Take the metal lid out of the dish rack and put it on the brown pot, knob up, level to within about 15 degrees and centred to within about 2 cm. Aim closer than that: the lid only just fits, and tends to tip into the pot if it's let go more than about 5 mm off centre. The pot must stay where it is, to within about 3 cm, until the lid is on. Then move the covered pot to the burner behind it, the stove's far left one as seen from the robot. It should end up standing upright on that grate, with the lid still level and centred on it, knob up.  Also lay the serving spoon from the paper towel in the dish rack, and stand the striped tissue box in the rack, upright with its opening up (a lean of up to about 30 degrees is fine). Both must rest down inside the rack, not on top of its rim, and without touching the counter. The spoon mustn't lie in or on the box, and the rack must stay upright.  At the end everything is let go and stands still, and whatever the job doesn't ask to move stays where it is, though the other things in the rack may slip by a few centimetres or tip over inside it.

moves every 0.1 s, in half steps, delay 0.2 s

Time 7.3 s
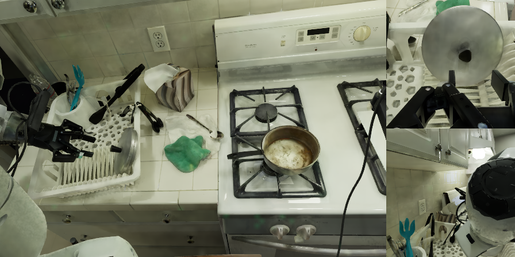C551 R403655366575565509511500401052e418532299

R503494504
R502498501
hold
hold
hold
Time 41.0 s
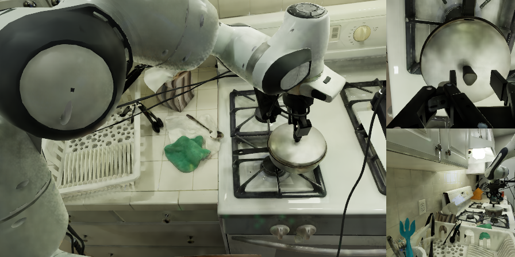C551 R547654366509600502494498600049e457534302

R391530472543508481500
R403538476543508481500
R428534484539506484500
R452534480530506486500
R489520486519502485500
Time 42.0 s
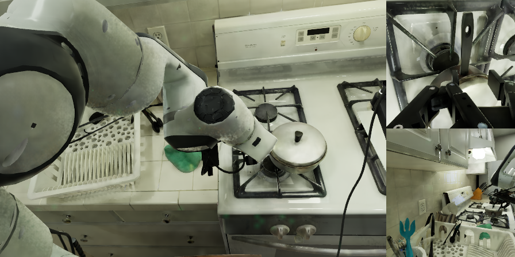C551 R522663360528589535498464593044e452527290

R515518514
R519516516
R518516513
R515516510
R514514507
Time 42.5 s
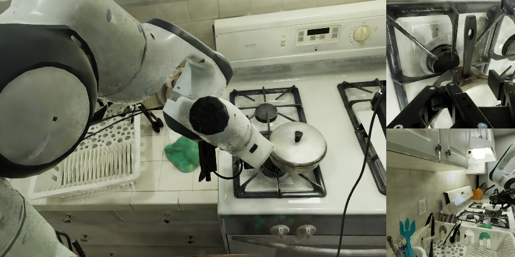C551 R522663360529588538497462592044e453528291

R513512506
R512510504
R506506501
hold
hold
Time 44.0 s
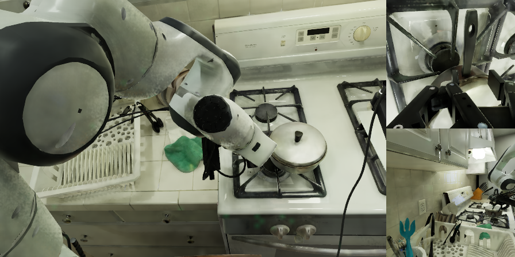C551 R524665362530588537497462593044e455530294

R496502496
R496502496
R496502498
hold
hold
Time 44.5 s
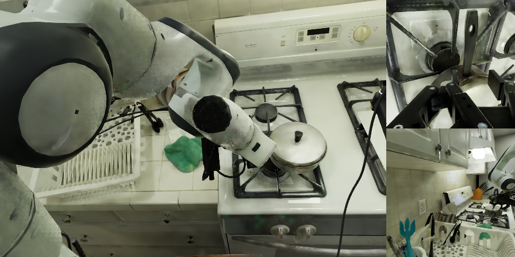C551 R524665361530588537497463593044e455529294

hold
hold
R507526513
R515550523
R523572534
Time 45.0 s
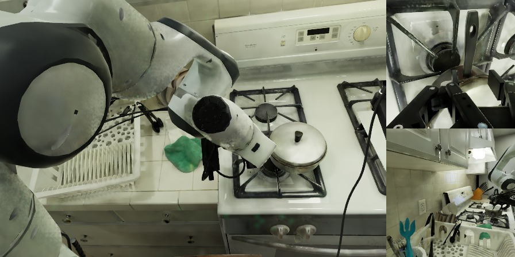C551 R523665361530588536497463593044e455530295

R538586546
R542584546
R541576543
R536558536
R530542530
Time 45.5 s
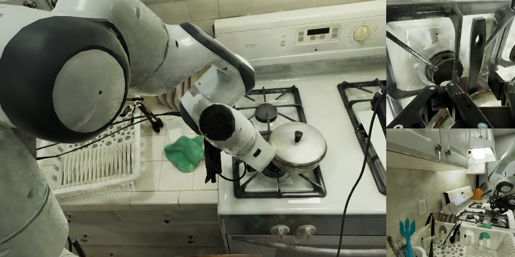C551 R525676364528589537498462592044e457535303

R530528524500498496492
R530518520500498496492
R531512518500498496486
R532510516500498496492
R532510512500498496488
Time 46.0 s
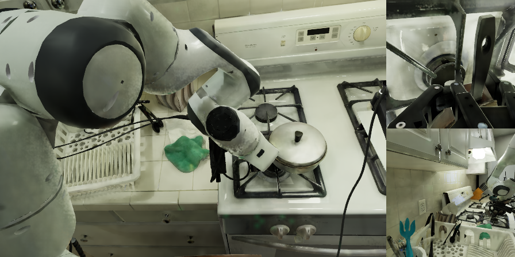C551 R527680367529589536498463593034e458539309

R530512511499498497494
R527514509
R521514511
R519514512
R514514512
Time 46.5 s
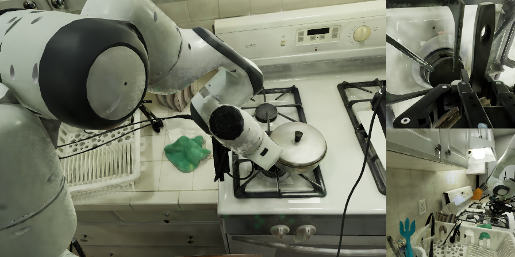C551 R529679367529588536498463593021e459539309

R513514513
R513514511
R510512507
R507508504
R504502502
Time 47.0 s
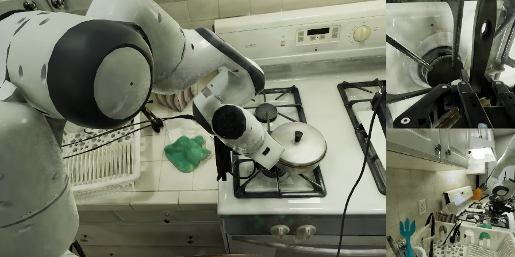C551 R531681368530588536497463593021e460540310

hold
R500494500
R500494500
R500494500
R500494500
R498494499
R498494499
R498494499
R498494499
R498494499
R498496499
R497498496
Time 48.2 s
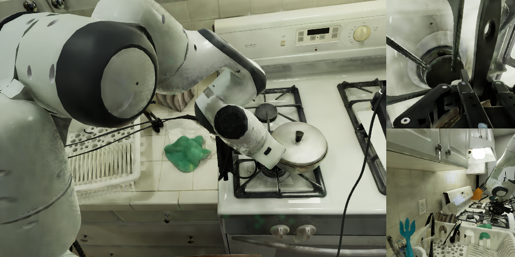C551 R532681369530588536497463593021e461541311

R497500496
R497502496
R496502496
R496502496
R500502496
R502502496
R504500497500498500478
R503500499500498500478
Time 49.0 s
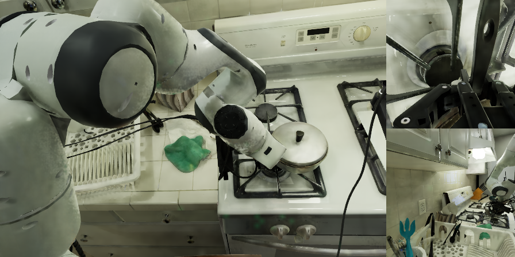C551 R532681368530588536497463593021e461541311

R503500499500498500482
R503500499500498500483
R503500499500498500483
R503500499500498500483
hold
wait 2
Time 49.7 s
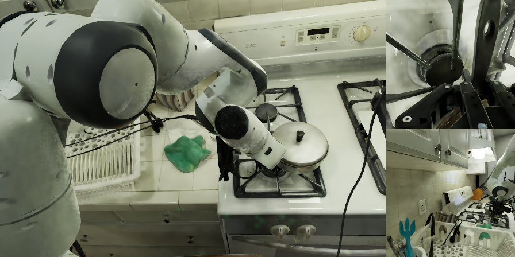C551 R532681368530588536497463593017e461541311

hold
R497478501
R497456501
R496436513
R494420526501506498490
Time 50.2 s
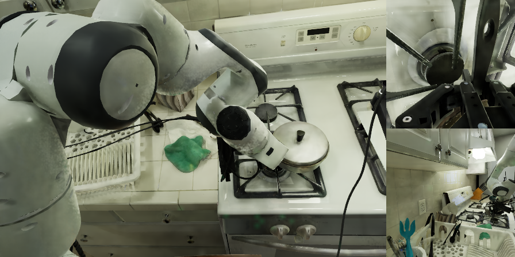C551 R532681368528589537495463593017e461540309

R485428557502510496490
R475444581502512496490
R467466602502512496490
R467482611501512494490
R470492619501512494490
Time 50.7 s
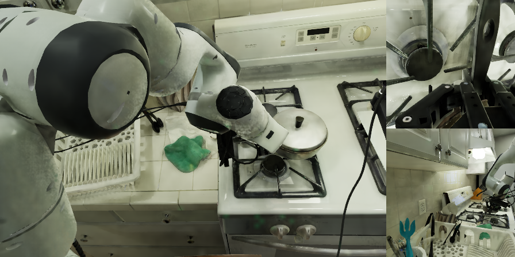C551 R530672378527589537496463593017e458537307

R477498623501512494490
R488498631501512494490
R496496639504512493490
R499494645504512491490
R500494648504510491490
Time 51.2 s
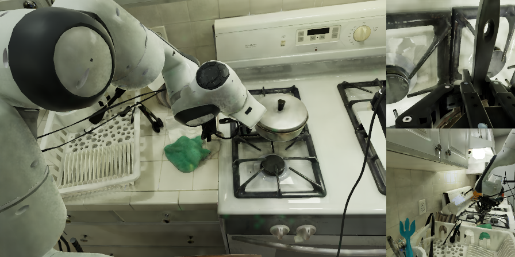C551 R521672395527590534500464593017e446542316

R500500648503510490490
R498504647503508490490
R503518624505506489490
R504530603505504489490
R510542574504504491490
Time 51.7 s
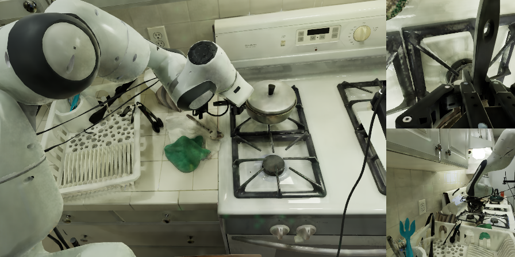C551 R517673414529590533505465593017e437551326

R510550556504504493490
R509542549505502494490
R508532547507502495490
R508512547510502494490
R505506543509502496490
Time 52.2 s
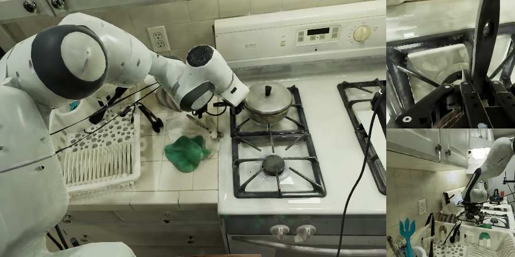C551 R518682418531590530505467594017e436559332

R502504537509502496490
R500504536509502496490
R500504536509502496490
R501504534509502496490
R500502531507502495490
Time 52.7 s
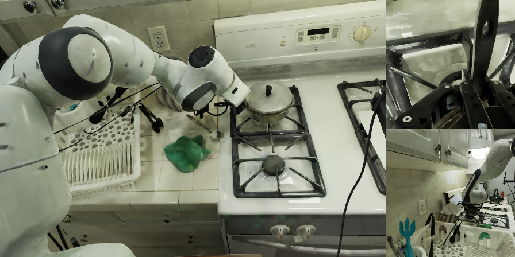C551 R518683420531590531505466594017e436561333

R502500523504500496490
R502500514
R502500505
hold
R500500496
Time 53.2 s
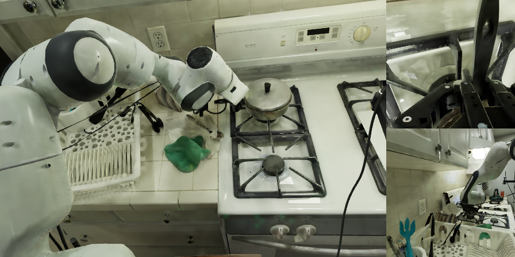C551 R518683424533588534505463593017e436563334

R498500495
R498500495
R498500495500500500528
R498500495500500500528
R498500495500500500528
R496500494500500500518
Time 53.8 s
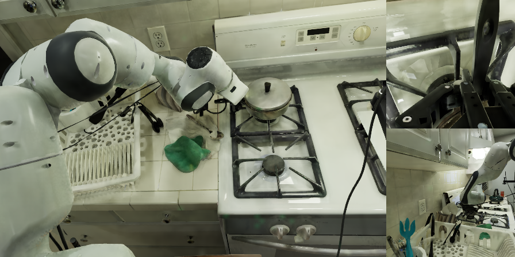C551 R518683424533588534505462593026e436563334

R496500494499500502508
R496500494
R496500494
R496500496
R496500498
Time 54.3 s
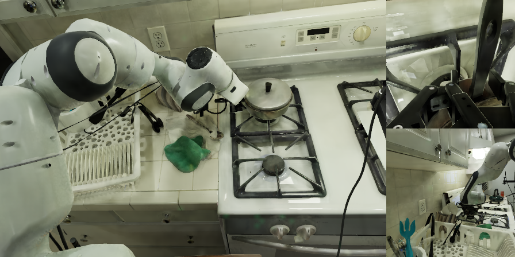C551 R519683424533588534505462593045e436563334

R496498498
R496498498
R496498498
R484468487
R471440477
R459408466501494498500
R447390458501490498500
R445396459504464491500
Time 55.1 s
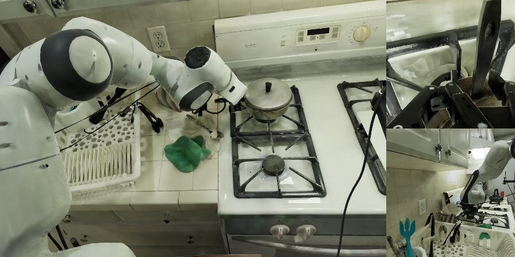C551 R517678423534588535504462592045e436559331

R451420460506446487500
R468440466506446487500
R483458471507450490500
R494454481508454488500
R499462488507466490500
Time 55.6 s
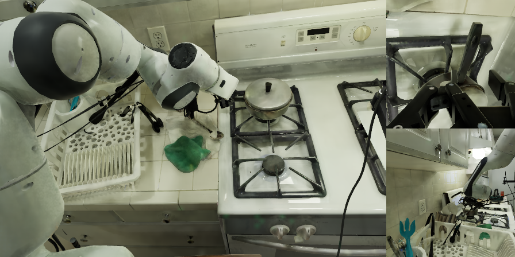C551 R507666418528584546480459589045e442545320

R497476487505466489500
R496472491507464486500
R485470490510444480500
R483462489513428478500
R479460489517414475509e667516376
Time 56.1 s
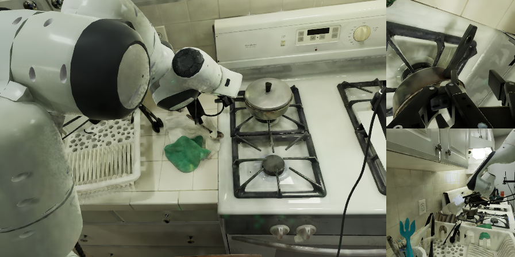C551 R504660417521580556456457579045e461540308

R475460492521404472509e672532367
R464464500523396471506e670554370
R457466510528394471500e663572376
R450472520529396474500e650586392
R449480526527402478500
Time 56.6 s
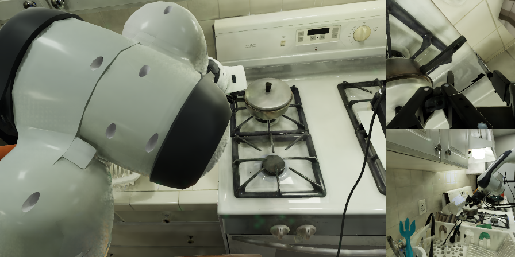C551 R496655415499575566416464540054e483543291

R445490526525406481500
R444492528522406482500
R450488533524408483500
R458486535525410481500
R463486533525410481500
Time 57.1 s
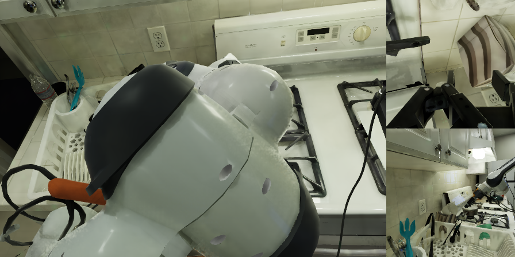C551 R481654416467570563406477477053e500554279

R466490532525410481500e562610506
R469492531522412482500e549604522
R470496532522412482500
R489502530515440487500
R508506529510468494500
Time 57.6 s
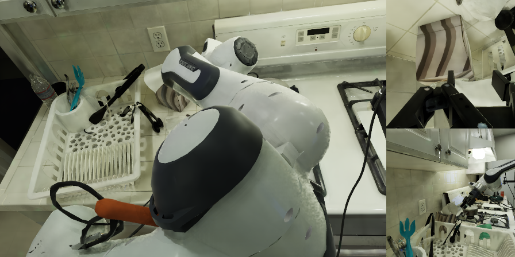C551 R468651417443570544435495424053e508566278

R524510523505488498500
R533512514
R538512510
R538510510
R531510509
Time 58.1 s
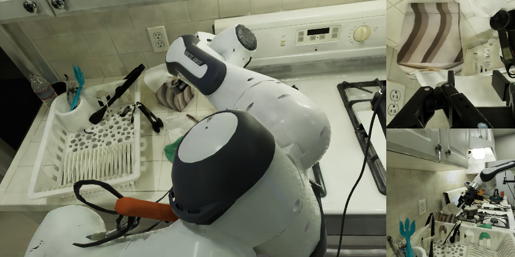C551 R465650420439569538447500415053e510572282

R521510506
R510508503
R502504501
hold
hold
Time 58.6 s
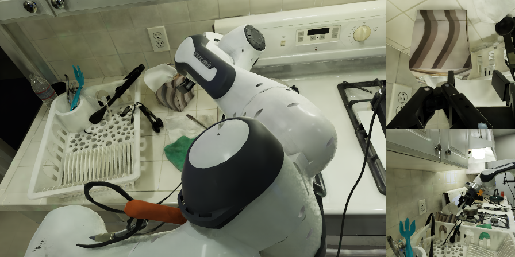C551 R469652421438568539446500416053e511575282

hold
hold
hold
hold
hold
hold
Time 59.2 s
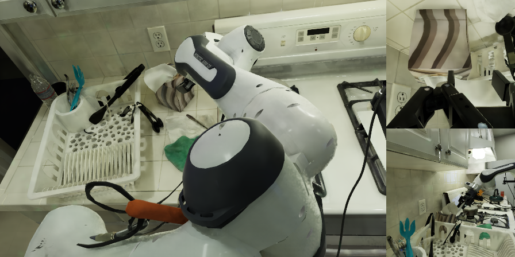C551 R469652421438569539447500415053e511575283

R478506513
R452512530498504499500
R428520547
R417526559499508497500
R423534560499508497500
R436540557501508498500
R451548549501506498500
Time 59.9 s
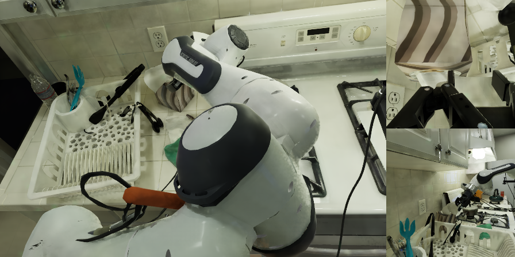C551 R456654427438569538447499415053e509576290

R462556544501506498500
R470554538501506498500
R471548535502506501500
R480534526503506504500
R490522520503506504500
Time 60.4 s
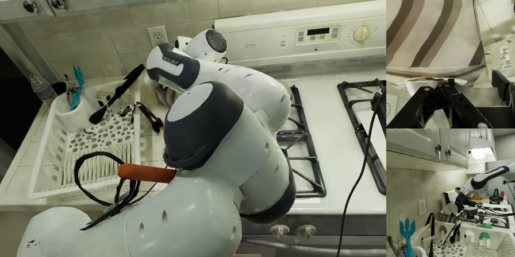C551 R447662433440571538446500416053e505577300

R497514514503506504500
R501512512503506504500
R499510511502506505460
R497510510502506505460
R494510508502504505460
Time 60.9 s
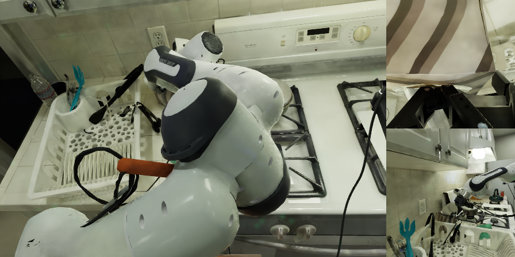C551 R446664435441571538446500416050e504578303

R495508506503502504461
R496504504501500503471
R498500504500500500482
R499498502500500500487
R500500500500500500487
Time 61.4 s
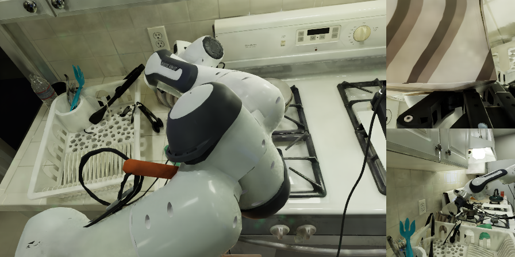C551 R446665436440569540444500417013e505580303

R501500498500500500487
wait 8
R500482500
R500464500501500503490
R503446499503500504490
R504432496
R517426462502498505490
R527426428500498504490
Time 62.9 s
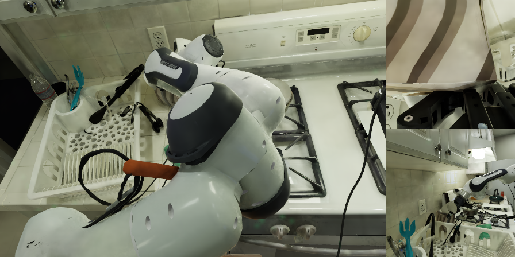C551 R446661438440568542443501418013e506580300

R538426394499496506490
R544426372497496505490
R537424360496492503490
R527422357497490501490
R506412349497484496490
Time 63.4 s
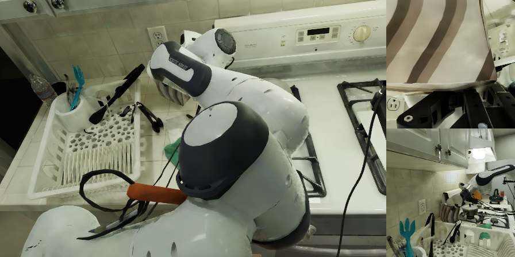C551 R454648426438564545442500419013e510576286

R490402341496478494490
R479396333496474491490
R473394330495472488490
R447406337495470488490e453426374
R422416347495468488490e453438392
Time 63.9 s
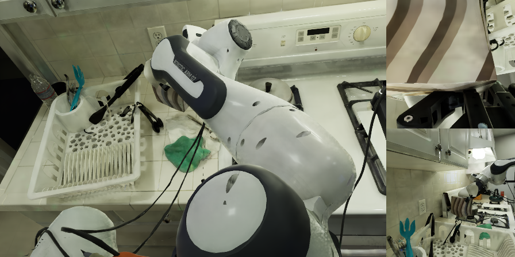C551 R456630401434565538450500414013e511569262

R379448379496464491490
R347472408496462494490
R325492435497464496490
R318500449498464499490
R318498461498466499490
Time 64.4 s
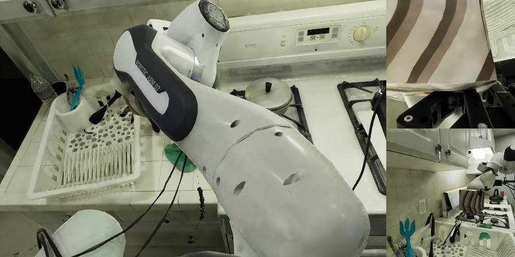C551 R436620381432569524467500406013e507563251

R321496469500470500490
R323498474500472500490
R324502477501472498490
R338526493496476498490
R354550510492480498490
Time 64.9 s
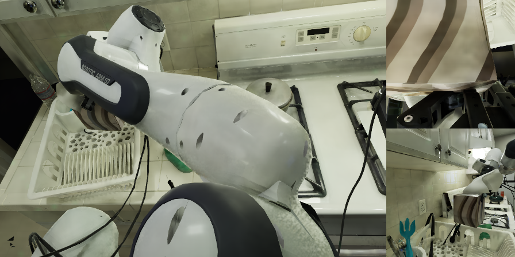C551 R402621374428569508488500401013e506560267

R389580534486486497490
R419598555482492496490
R450598564482496496490
R468594564482498496490
R483582552480498495490
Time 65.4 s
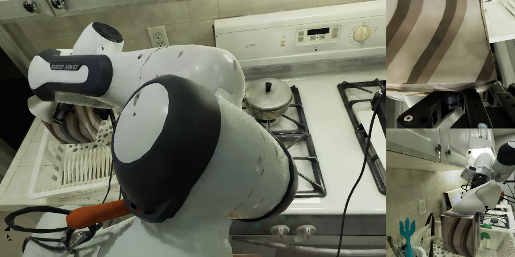C551 R380636376428570495497490401013e499558291

R491574540479498496490
R496556527484498496490
R499542515486496497490
R499526506491494500490
R497518501495494502490
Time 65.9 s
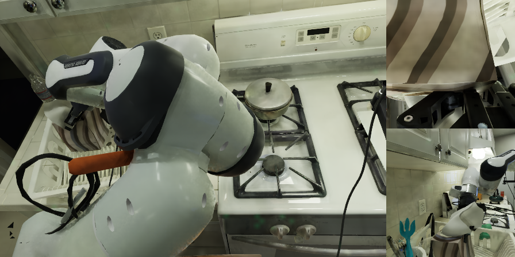C551 R378652384431571488495479402013e493562306

R496506498496494503490
R495496497498494504490
R495494497498494504490
R496492496498494504490
R496492496498494504490
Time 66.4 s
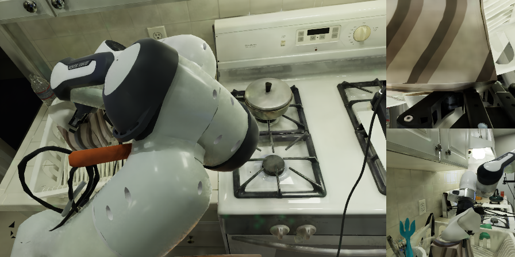C551 R379655384431571487494477403013e492563308

R496492496498494504490
R496494496498494504490
R496494498
R498496499
hold
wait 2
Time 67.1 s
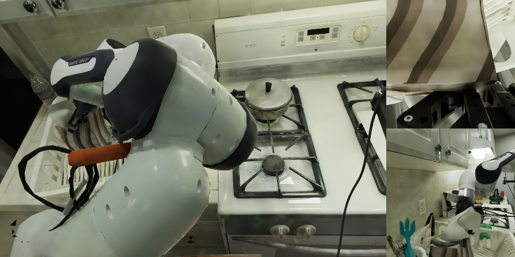C551 R378655384430570485497476403013e491563309

hold
R500500500500500500536
R500500500500500500536
R500500500500500500535
R501500498500500500525
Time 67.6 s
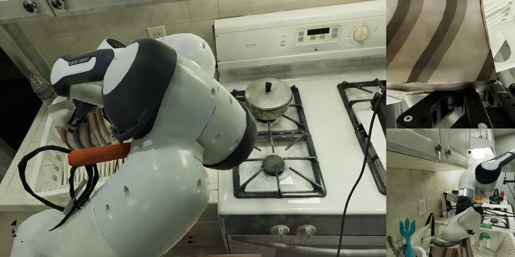C551 R378655384430570485497476403024e491563309

R501500498500500500515
R501500498500500500505
hold
hold
hold
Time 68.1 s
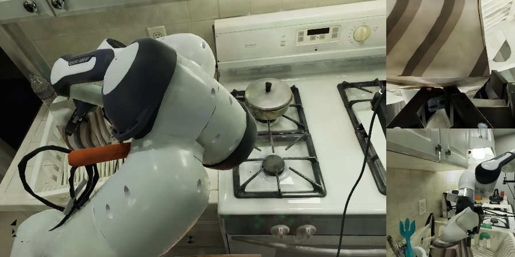C551 R378655384430570485497476403049e492562307

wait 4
R525476495
R551454492501502498500
R593442493502508492495
R626440494503514486495
R657464494502522474500
R674486493502530465500
R680504494501534458500
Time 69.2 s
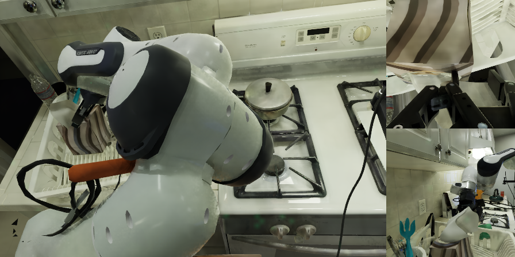C551 R393645385431572488493478403044e495558297

R683512496501538453500
R684514498501538449500
R687516502502540447500e427408423
R689514503502540447500
R690514505502540447500
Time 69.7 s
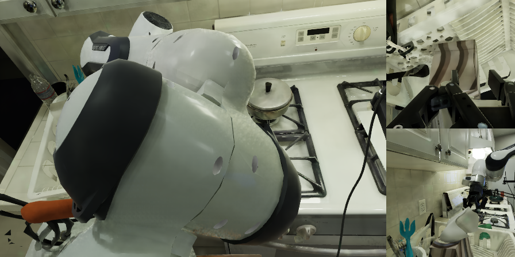C551 R426644386445584503469483406044e493546279

R690516510502542447500
R689516516504542448500
R680532530505542449500
R671546543505540449500
R645570559505536453500
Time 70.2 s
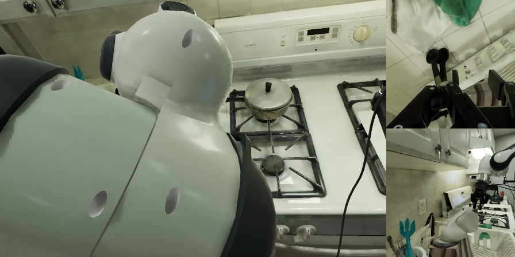C551 R459646387469594513446494416044e484537273

R618584572505532458500
R585592585505528462500
R564598592507526468500
R538568572507518477500
R517540551508512488500
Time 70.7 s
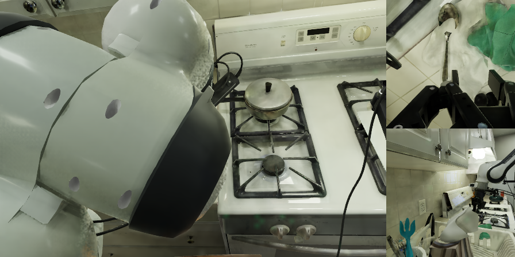C551 R481663396495599516432508427044e478536285

R506518532506508496500
R507508521507506499500
R505506516505504498500
R502506514505504498500
R496506512504504500500
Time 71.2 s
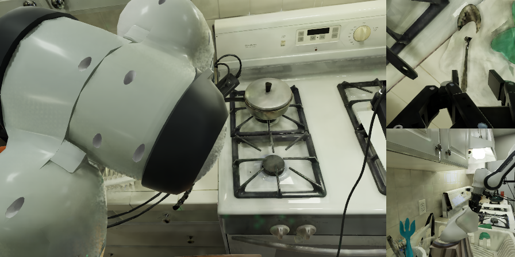C551 R484667401500599517430512430044e478539293

R496506509
R497504505
hold
hold
hold
